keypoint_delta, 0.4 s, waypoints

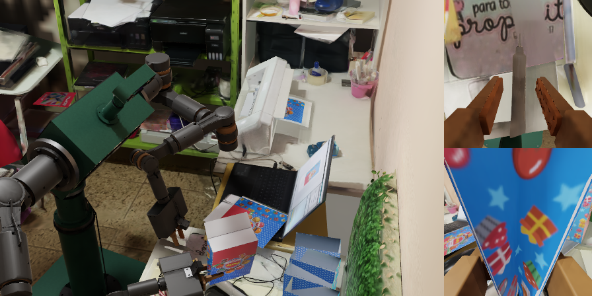R -13 1143 1044, 95 -1 32, 31 18 -93, 23. L -135 1227 1251, 27 96 -12, -41 0 -91, 26. Base. Camera 1283, 0 58 82, 100 0 0

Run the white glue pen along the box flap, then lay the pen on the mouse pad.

R500500500507504479493496521 L500529499498500496503500503 B500500500
